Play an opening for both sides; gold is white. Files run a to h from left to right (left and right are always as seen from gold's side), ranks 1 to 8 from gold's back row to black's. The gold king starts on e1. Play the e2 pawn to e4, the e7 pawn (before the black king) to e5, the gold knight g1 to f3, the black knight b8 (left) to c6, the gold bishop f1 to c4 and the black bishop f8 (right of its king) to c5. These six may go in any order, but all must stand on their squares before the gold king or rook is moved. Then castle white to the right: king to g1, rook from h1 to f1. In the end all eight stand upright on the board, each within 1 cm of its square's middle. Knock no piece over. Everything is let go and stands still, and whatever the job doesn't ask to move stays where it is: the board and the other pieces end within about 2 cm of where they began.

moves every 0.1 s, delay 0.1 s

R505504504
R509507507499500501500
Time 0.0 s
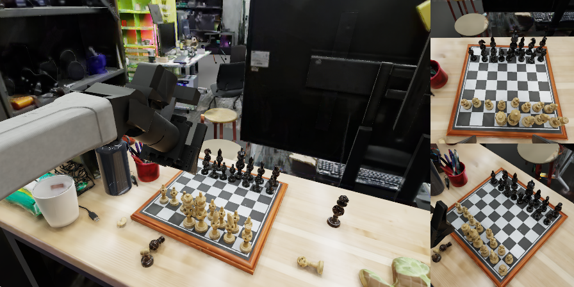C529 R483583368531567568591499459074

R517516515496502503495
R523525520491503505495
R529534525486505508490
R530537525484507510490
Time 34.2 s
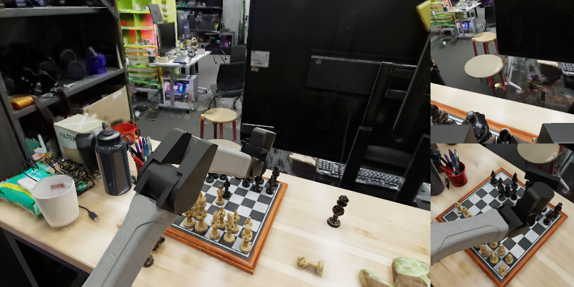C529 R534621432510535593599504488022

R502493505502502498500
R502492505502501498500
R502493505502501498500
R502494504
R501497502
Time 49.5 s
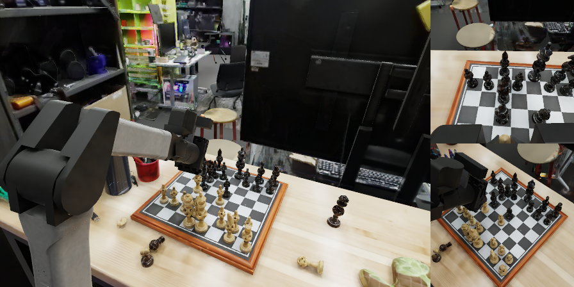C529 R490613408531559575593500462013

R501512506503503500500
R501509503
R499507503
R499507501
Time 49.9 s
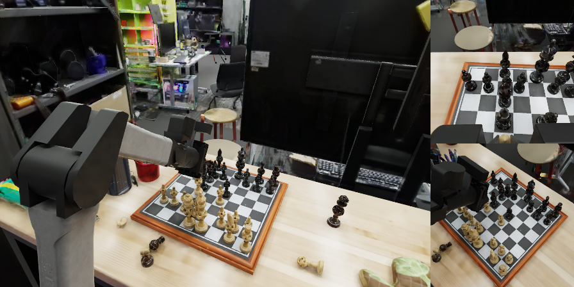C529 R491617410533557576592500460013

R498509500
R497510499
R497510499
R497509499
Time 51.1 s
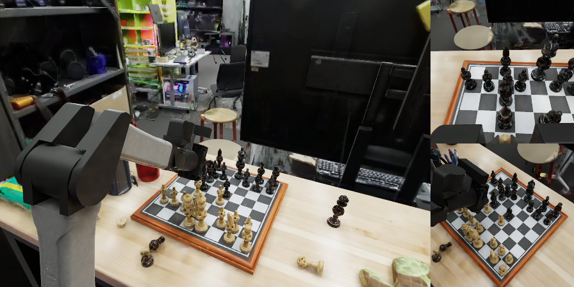C529 R490619410533556576591501460013

hold
R500499500500500499520
R500499500500500499520
R500499500500500500514
hold
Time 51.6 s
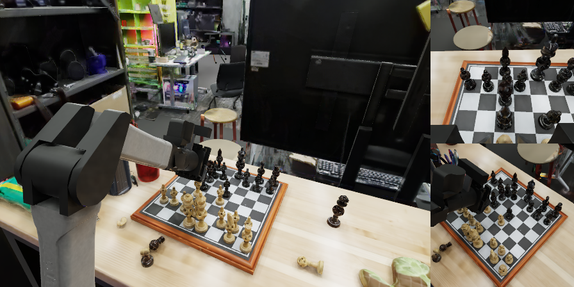C529 R491619410533556576591501459034

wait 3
R497485494502500499500
R495470488504500499500
R498458477502501499500
R503448470501502500500
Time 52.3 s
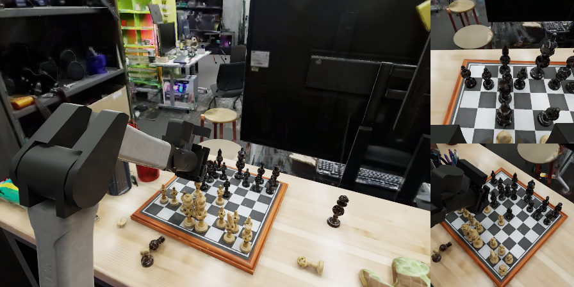C529 R490619409533557575591501459032

R514446462498503501500
R522453454494505503500
R533461445491506505500
R536466439489506506500
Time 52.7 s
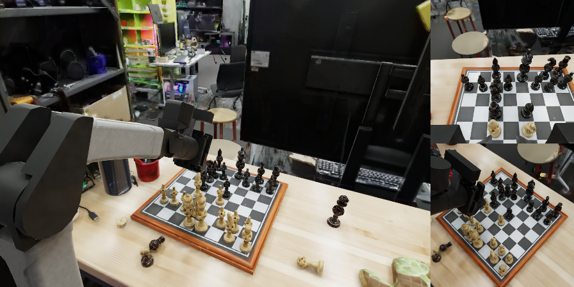C529 R494602398537556574589501455032

R532477435487505507500
R527486434486504507500
R518502436486503507500
R512513438486502508500
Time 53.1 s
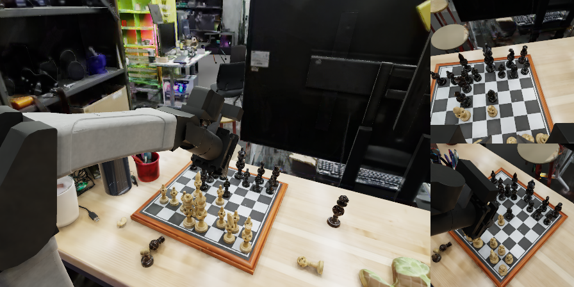C529 R507595379541565564583501445032

R505529446487502508500
R500544451487502509500
R494556463488501508500
R494557474490501507500
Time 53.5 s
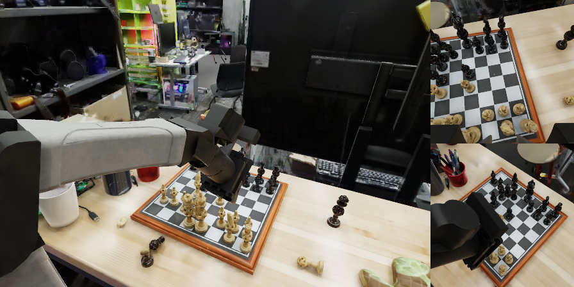C529 R510605363539576552579500439032

R498542491495500504500
R504529505
R508513509502500498500
R508503508503500497500
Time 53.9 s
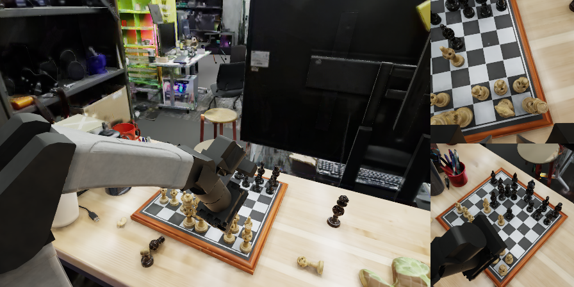C529 R507620358534583544579501439032

R507497505503500497500
R505497503
R503499501
R502500500
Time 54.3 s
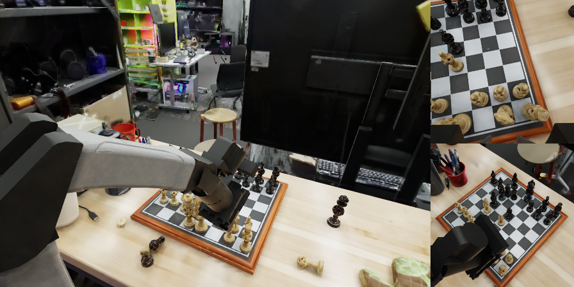C529 R509620360535581546579501439032

hold
hold
hold
hold
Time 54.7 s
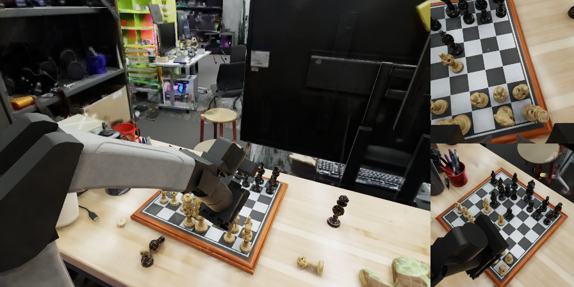C529 R509620360536581547579501439032

R504504504
R508509509
R511514514
R512515517
R512507516
R512499515503500498500
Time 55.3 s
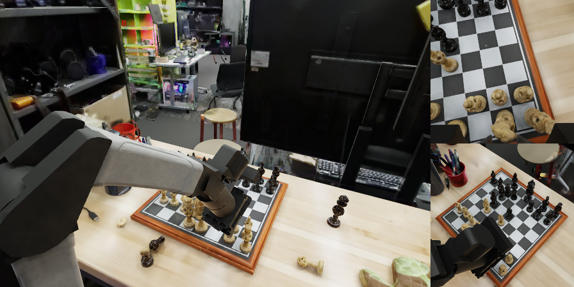C529 R510627361534583545579501439032

R511492513504500497500
R510490511503500497500
R508491509503500498500
R507492508
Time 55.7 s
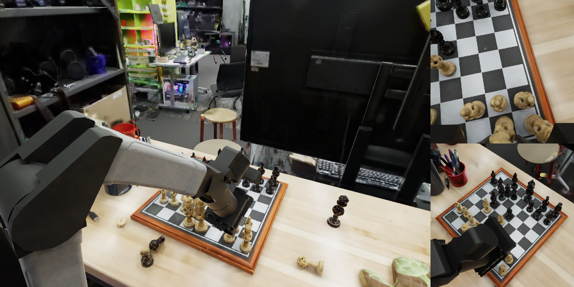C529 R512628363535582545579501439032

R506494507
R505494507
R504495506
R503496504
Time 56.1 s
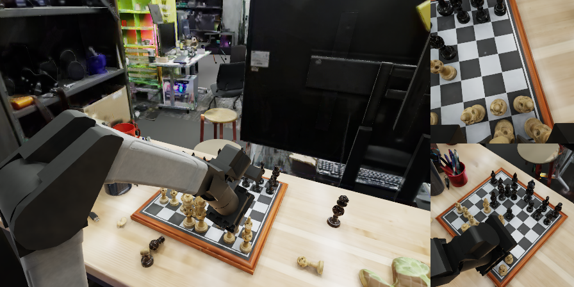C529 R513626364535581546579501439032

R501499501
hold
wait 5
R499501500499500500495
R499501499499500500495
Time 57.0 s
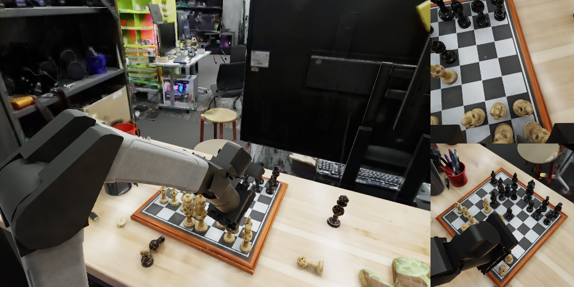C529 R514626365536581547579501439030

R499501499499500500490
R499501499499500501490
R499501499500500501490
R499501499500500501490
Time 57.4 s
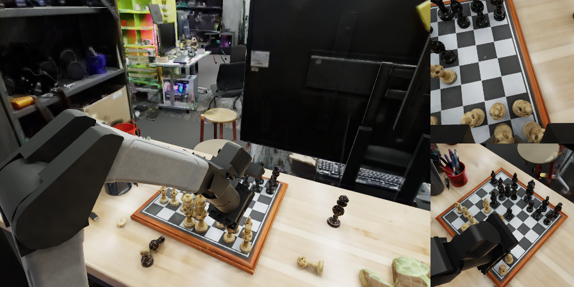C529 R514626365536580547579500439023

R499501499499500501495
R499501499499500501495
R499501499499500500495
R499501499500500500505
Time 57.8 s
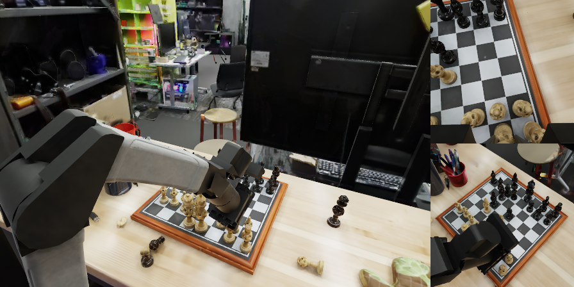C529 R514626365536581547579500439023

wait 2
R498485498501500499500
R497470498503500498500
R494455497503500498500
R492440498504500497500
R494432505504500496500
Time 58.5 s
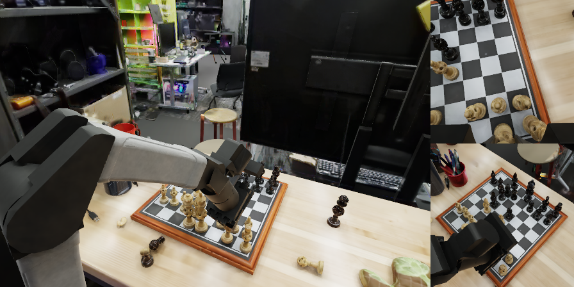C529 R513621364535582546579500439023

R492434510503500498500
R493452517500501501500
R496469520497501503500
R501487526495502504500
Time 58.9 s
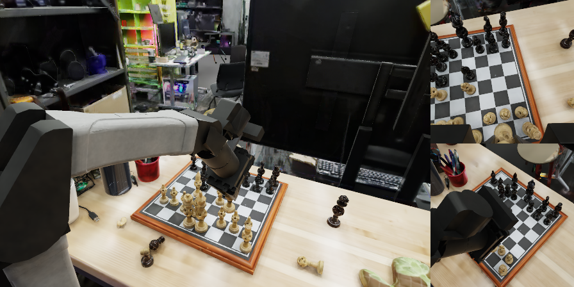C529 R512603368538578551580501440023

R503500529495502504500
R504511529496503503500
R504516530498503501500
R503526527
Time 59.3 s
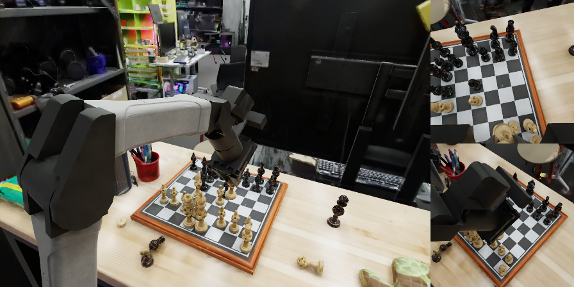C529 R514602380534581547580501440023

R502533525
R500539520503502498500
R498544515503502497500
R498539509503502497500
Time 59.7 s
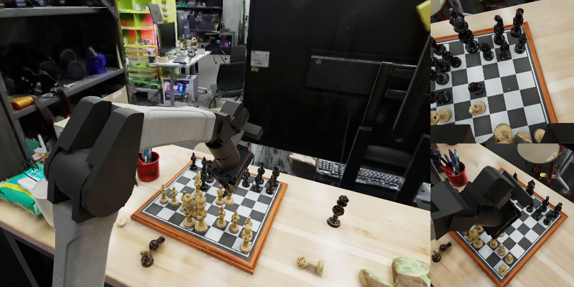C529 R514611385533583545579501439023

R499531509504502497500
R503515510505501496500
R505505511506501496500
R505502510505501496500
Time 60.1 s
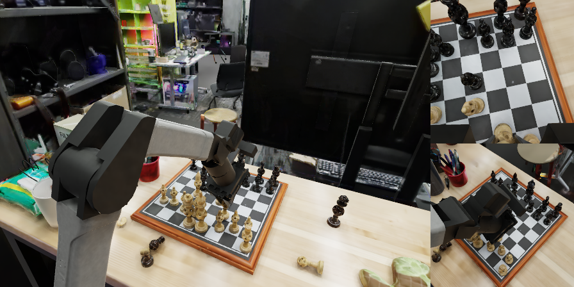C529 R512624385533584543579500439023

R503503507504501497500
R502505505503501498500
R501505504
R501504504
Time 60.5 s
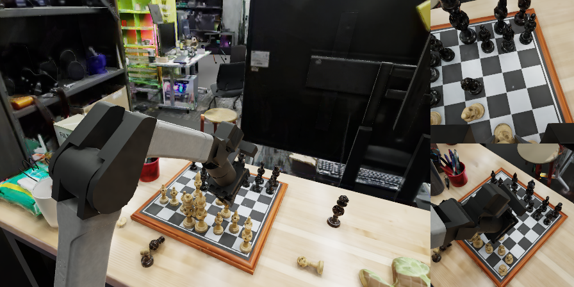C529 R512625386535582545579500439023

R501503503
R500503503
R500503502
R500502502
